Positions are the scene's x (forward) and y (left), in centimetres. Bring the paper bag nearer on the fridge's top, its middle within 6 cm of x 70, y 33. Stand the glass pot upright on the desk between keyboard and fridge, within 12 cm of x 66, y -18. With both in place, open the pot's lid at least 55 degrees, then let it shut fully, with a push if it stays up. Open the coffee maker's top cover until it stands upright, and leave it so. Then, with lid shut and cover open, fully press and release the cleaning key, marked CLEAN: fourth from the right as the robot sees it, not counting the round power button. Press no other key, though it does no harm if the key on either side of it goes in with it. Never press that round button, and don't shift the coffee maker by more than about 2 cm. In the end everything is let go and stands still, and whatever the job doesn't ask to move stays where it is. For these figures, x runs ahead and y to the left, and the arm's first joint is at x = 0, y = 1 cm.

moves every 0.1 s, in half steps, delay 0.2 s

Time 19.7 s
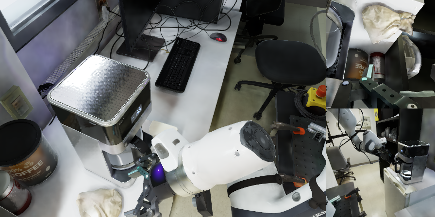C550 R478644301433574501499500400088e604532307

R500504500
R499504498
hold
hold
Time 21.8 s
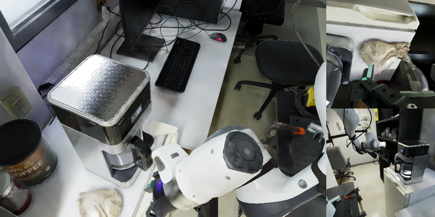C550 R487657297451587501483492402087e602531314

R543492542507528489500e515472552
R536486553509528495500e517472551
R529478559511530501500e517472548
R522472567514530507500e519474547
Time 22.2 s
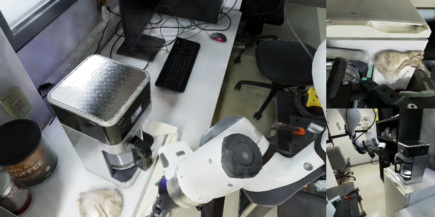C550 R493659303459591510470496405087e602528320

R517464570515530511500e522474545
R509458570514528514500e522476542
R501454570515526518500e524476538
R497450568514524523500e523478533
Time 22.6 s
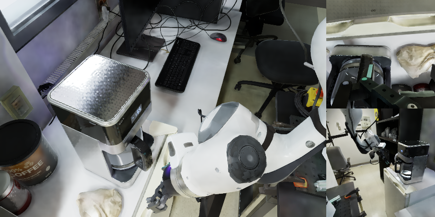C550 R495657315459588524455503411087e603526325

R493448563512522524500e523480530
R492448556511520525500e522482529
R491448549509516524500e522482526
R491452539508512522500e521484522
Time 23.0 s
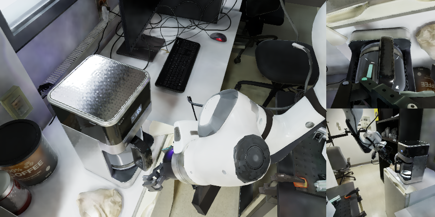C550 R493651327454581537443504418087e605524329

R493458529507510520500e518486519
R495464519506506516500e517488514
R502474509503502510500e515490511
R504482499e512492508
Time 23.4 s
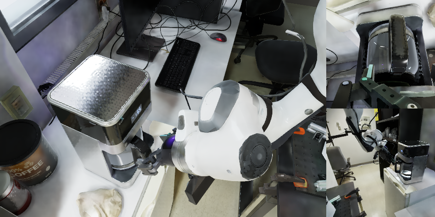C550 R490645335448573545436502423087e606522332

R508488494
R509492489
R509492489
R509492489
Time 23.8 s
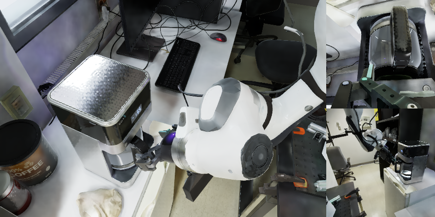C550 R489644336447571546435501424087e606522333

R510494494
R510496497
R511500501
R510502502
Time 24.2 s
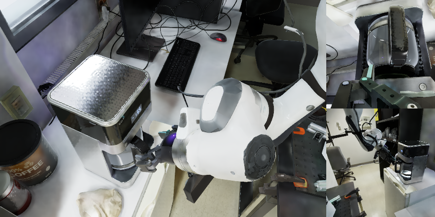C550 R489643335446571546436500423087e607522333

R506502501
hold
hold
hold
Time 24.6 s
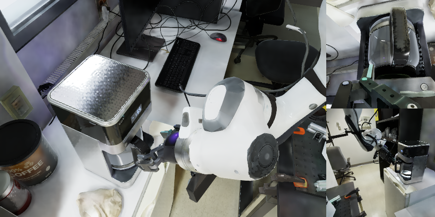C550 R490643335446571546436500423087e608521333

hold
R486518509500502500470
R471534519500504500470
R459550526500506500473
R448558528500506500484
